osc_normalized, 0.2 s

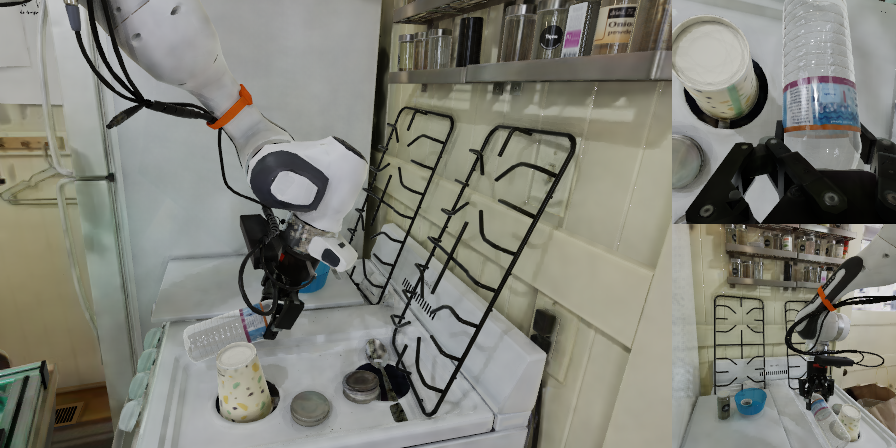R 453 73 82, -34 19 -92, 11 98 16, 63. Camera 258 -541 488, 45 84 -32, 89 -46 5

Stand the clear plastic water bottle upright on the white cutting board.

[0.000, 0.071, 0.153, -0.075, -0.194, -0.054, 0.47]
